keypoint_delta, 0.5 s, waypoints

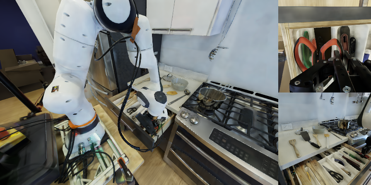R 56 615 450, -13 96 25, -66 -27 70, 8. Camera 567, -1 58 82, 100 2 0

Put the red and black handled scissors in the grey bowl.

R490331524546485544556490531
